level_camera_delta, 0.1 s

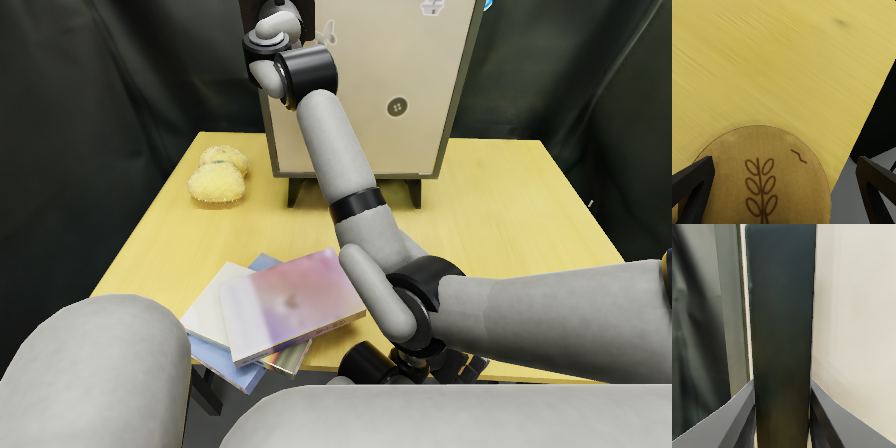R -103 117 614, -26 -18 95, 96 0 26, 30. L 226 581 261, 79 52 33, 51 -25 -82, 89. Base. Camera 614, 0 72 70, 100 0 0

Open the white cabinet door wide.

R500500500500500500494 L500503496499501501501 B500500500
